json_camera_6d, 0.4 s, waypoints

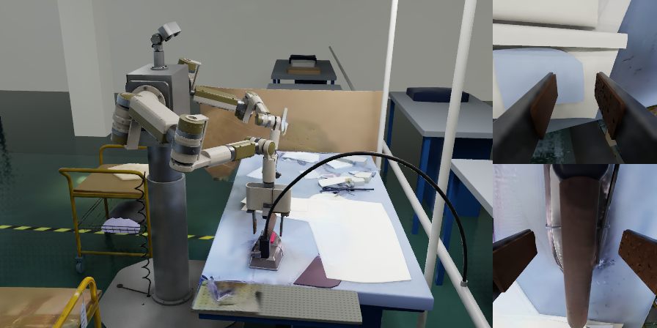R 75 230 1631, 0 94 34, -98 -7 19, 84. L 79 118 2019, -16 98 12, -14 10 -99, 37. Camera 869, 0 -94 -34
{"right": {"position": [0.075, 0.230, 1.631], "rotation": [-0.199, 0.334, -0.921, -0.980, -0.067, 0.187], "gripper": 0.084}, "left": {"position": [0.079, 0.118, 2.019], "rotation": [0.977, 0.178, -0.118, -0.137, 0.101, -0.985], "gripper": 0.037}}

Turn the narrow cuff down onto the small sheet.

{"right": {"position": [0.075, 0.230, 1.631], "rotation": [-0.200, 0.334, -0.921, -0.980, -0.068, 0.188], "gripper": 0.084}, "left": {"position": [0.122, 0.073, 2.037], "rotation": [0.981, 0.128, -0.146, -0.124, -0.167, -0.978], "gripper": 0.047}}
